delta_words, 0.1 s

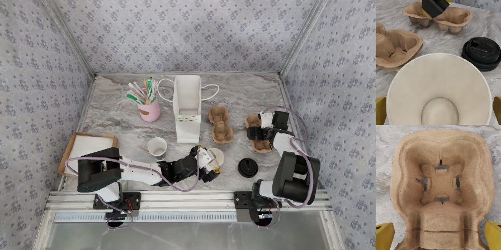R 341 895 479, -7 82 56, 99 1 11, 82. L 91 849 315, 77 43 47, 52 0 -85, 93. Camera 952, -1 87 50, 100 1 0

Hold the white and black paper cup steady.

R left 3 up 25 near 12 tipnear 4 cw 5 tipleft 1 open 11 L right 1 down 5 tipaway 1 tipright 1 open 1
